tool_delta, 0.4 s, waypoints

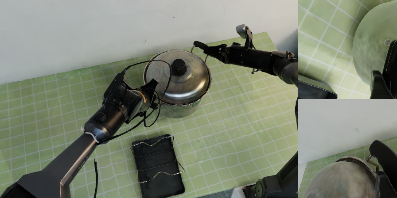R 207 650 513, -78 38 50, 57 76 30, 21. L -8 649 323, 22 87 45, 60 -48 64, 25. Camera 831, 0 89 45, 100 0 0

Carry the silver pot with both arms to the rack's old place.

R506536476499504502479 L485523522499499503475
